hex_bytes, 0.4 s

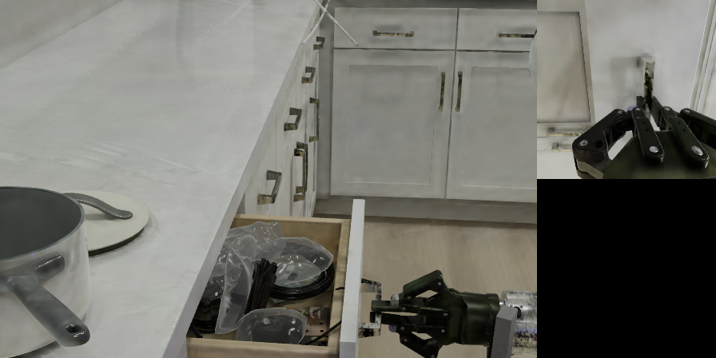R 158 615 1114, -99 -2 10, 2 -100 0, 13. Camera 458, 0 35 94, 100 0 0

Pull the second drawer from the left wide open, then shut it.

80080359E7E77AC84DFF6
